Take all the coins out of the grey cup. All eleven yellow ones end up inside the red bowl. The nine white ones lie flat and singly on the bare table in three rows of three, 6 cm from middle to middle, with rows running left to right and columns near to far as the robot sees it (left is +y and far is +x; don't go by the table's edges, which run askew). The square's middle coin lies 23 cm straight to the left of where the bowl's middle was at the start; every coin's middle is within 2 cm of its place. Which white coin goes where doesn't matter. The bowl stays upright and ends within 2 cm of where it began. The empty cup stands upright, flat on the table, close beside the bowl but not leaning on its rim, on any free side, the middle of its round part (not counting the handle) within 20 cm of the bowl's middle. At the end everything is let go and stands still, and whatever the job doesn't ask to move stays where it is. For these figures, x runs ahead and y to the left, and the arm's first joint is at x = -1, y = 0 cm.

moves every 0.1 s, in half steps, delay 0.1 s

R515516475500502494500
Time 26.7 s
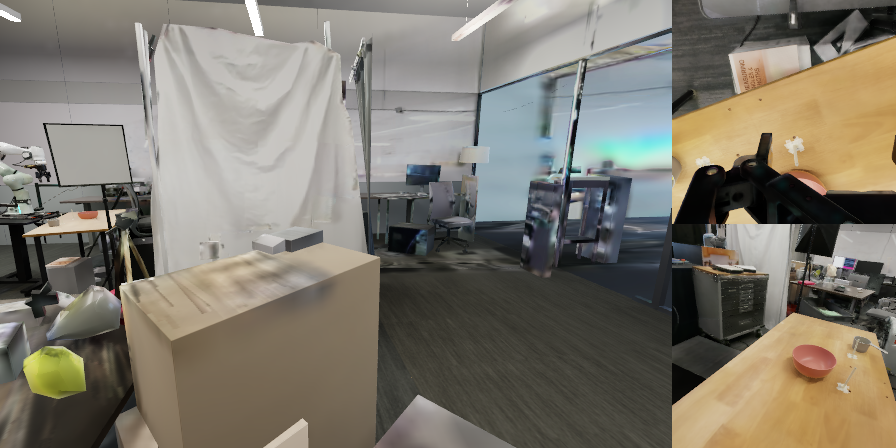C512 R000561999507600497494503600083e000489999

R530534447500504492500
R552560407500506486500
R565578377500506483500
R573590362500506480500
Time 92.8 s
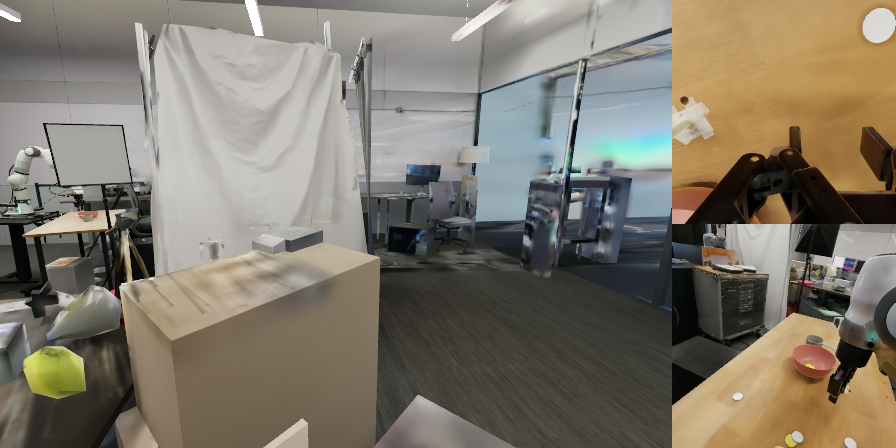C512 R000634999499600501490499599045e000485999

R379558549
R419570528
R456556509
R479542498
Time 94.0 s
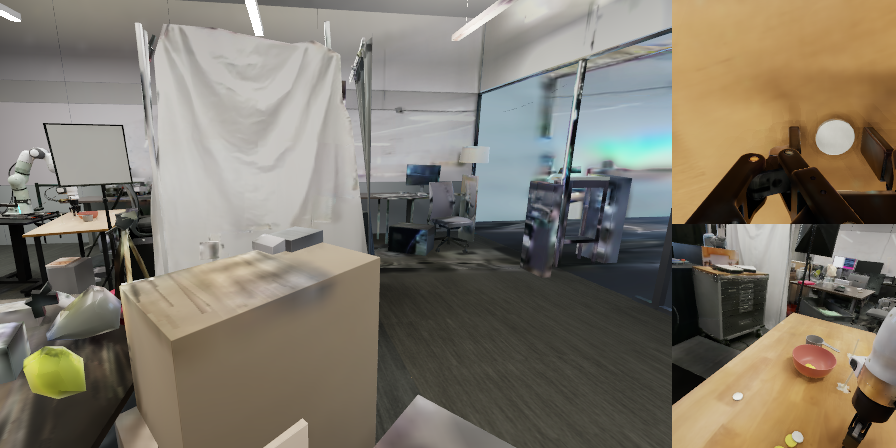C512 R000649999500600500491500600046e000488999

R491498503
R491498503
R493498501
R493498501
R493498498
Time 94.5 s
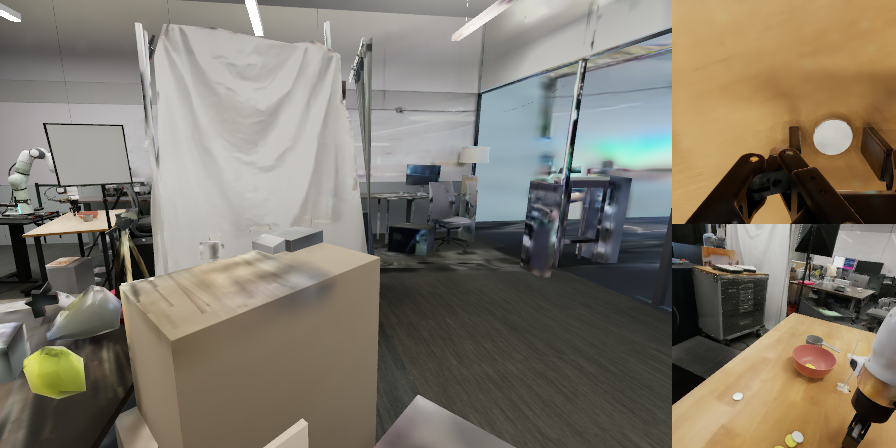C512 R000649999500600500492499600046e000488999

R493498498
R494498500
R496498501
R499496501
R499496501
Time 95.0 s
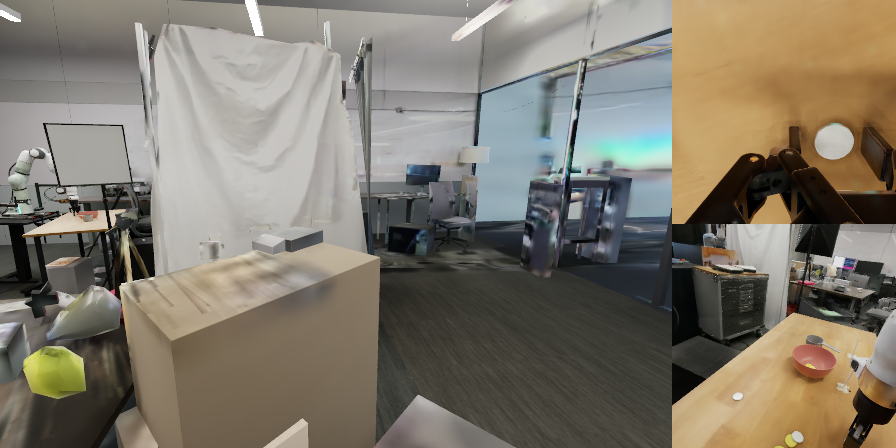C512 R000650999500600500492500600046e000488999

R499496501
R499496501
R499496501
hold
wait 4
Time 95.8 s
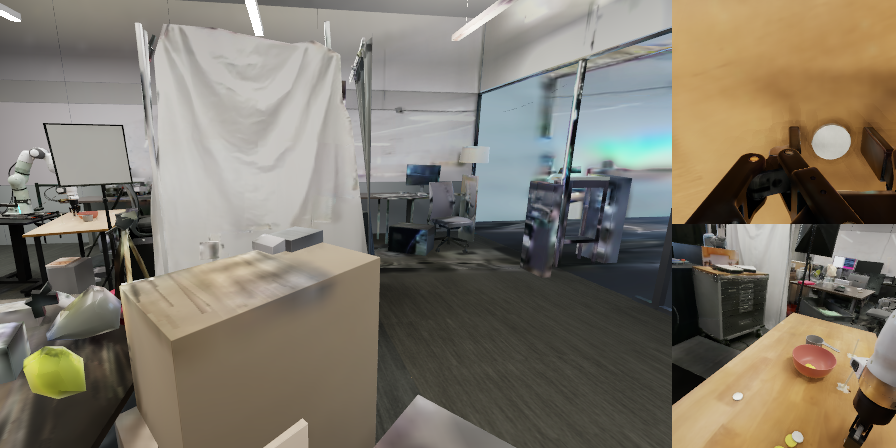C512 R000649999500600500491500600046e000488999

hold
hold
hold
R501500499499500501460
R501500499499500501460
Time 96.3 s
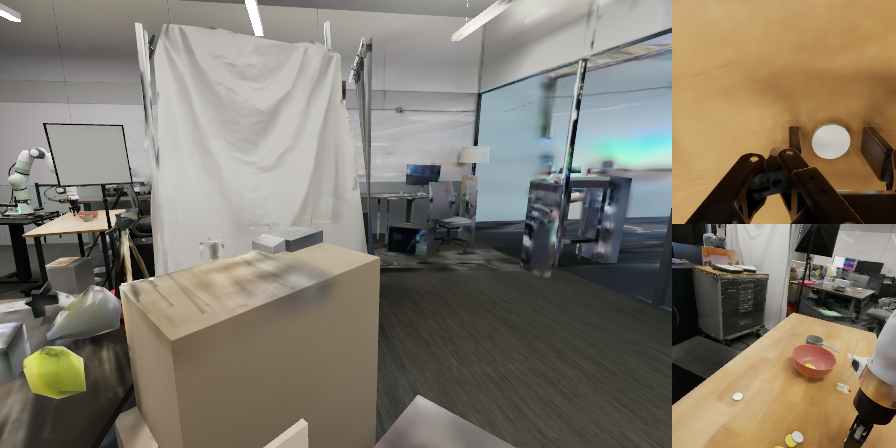C512 R000649999500600501491499600045e000488999

R501500499499500501460
R500502500499500501467
R499502501499500501474
R499502501499500501474
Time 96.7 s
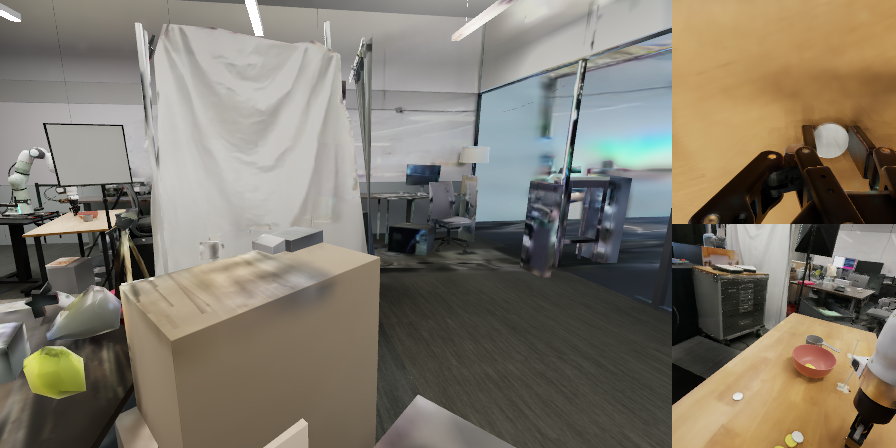C512 R000649999500600500491500600027e000488999

R500502500500500500474
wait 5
R503500500
R504474502
R506448503
R541428514
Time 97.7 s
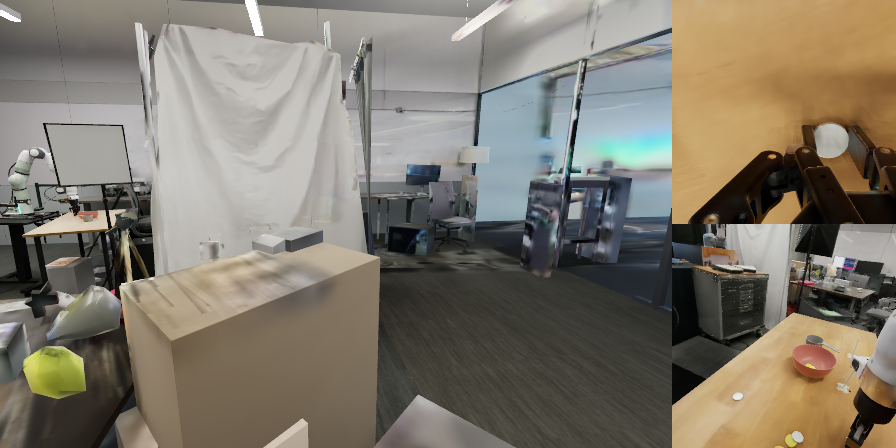C512 R000648999500600500491500600027e000487999

R573414524
R607420537
R623432540
R612454534
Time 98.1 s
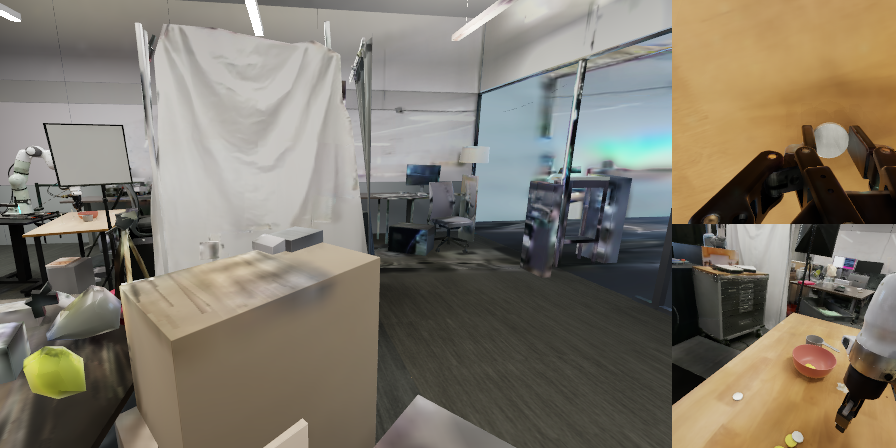C512 R000637999501600501491499600027e000484999

R598472528
R563494517
R538510508494500503490
R518518502494500503490
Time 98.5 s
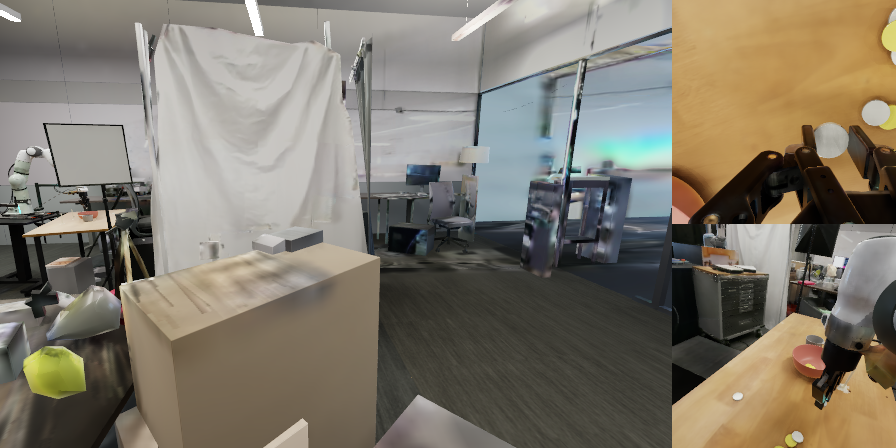C512 R000629999501600502491498600027e000485999

R510518499
R507514499
R507510499
R506508500
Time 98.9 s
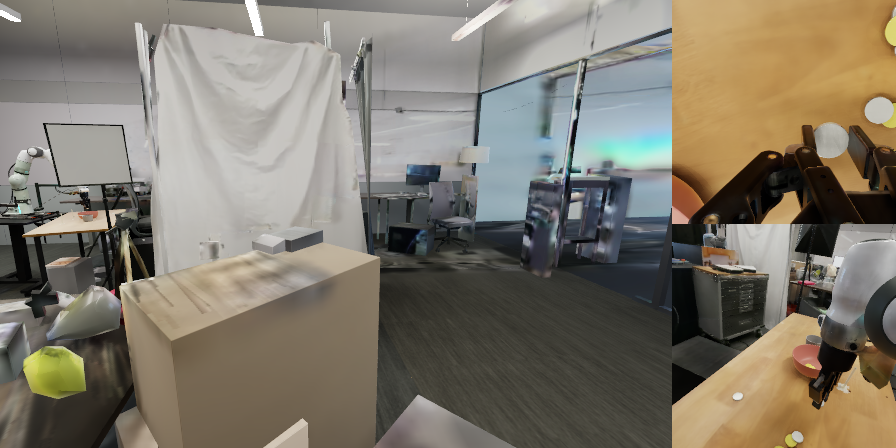C512 R000631999500600501491499600027e000486999

R504506502
R503504503
hold
hold
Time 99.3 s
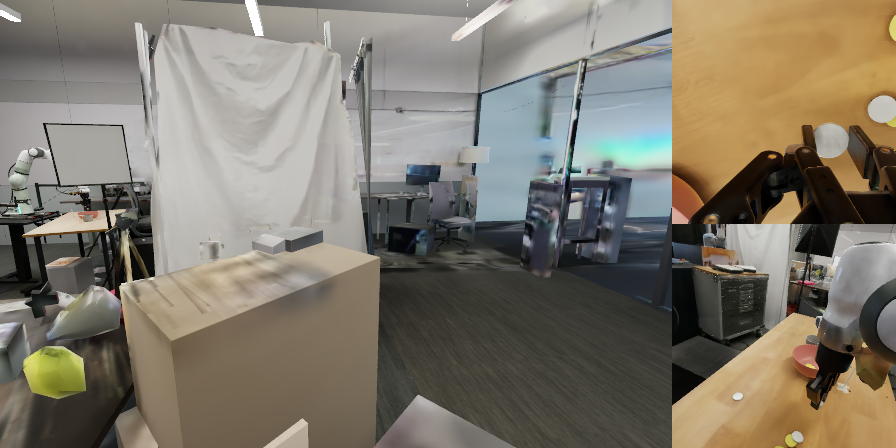C512 R000632999500600500491500600027e000487999

hold
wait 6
R530502508
R562504519
R614512533
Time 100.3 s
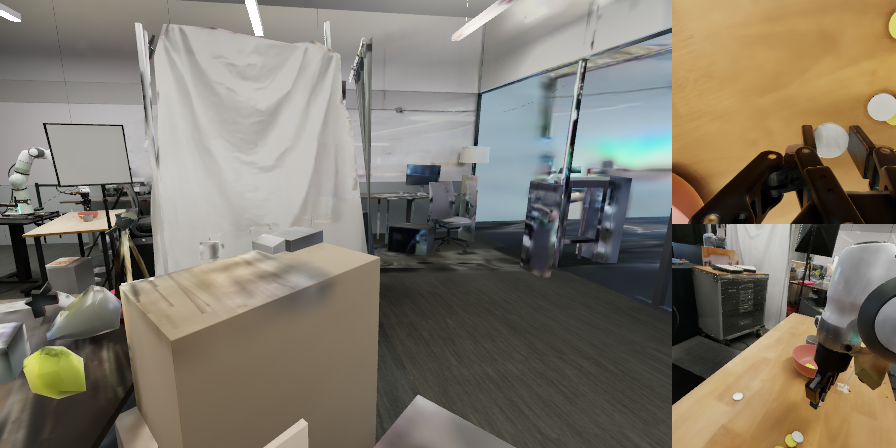C512 R000631999500600500491500600027e000488999

R652522541
R679532546
R690542551
R688556556
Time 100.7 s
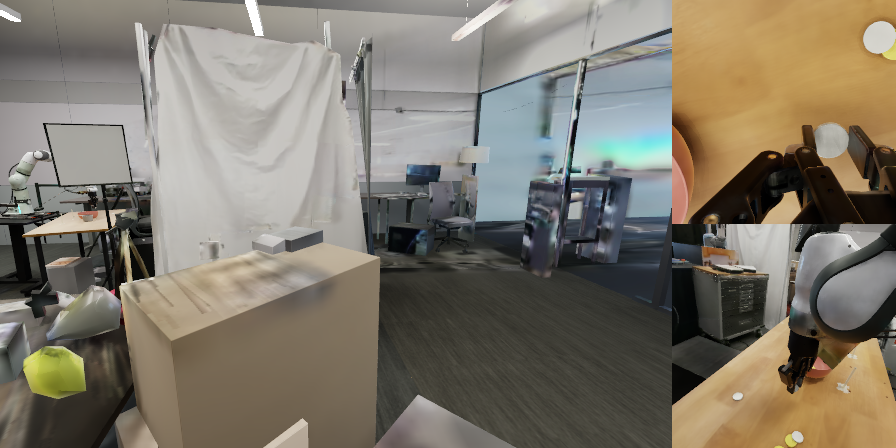C512 R000630999501600499490501600027e000496999

R685568558
R642590547
R601606536507502502490
R560594526507502502490
